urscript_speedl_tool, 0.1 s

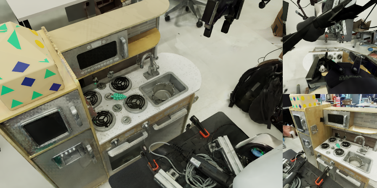R 228 419 570, -11 95 -28, -77 -26 -58, 83. Camera 1006, 0 78 63, 100 0 0

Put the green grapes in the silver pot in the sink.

speedl(in_tool([-0.097, -0.030, 0.041, 0.15, -0.05, -0.08]), a=5)
rq_move(0)
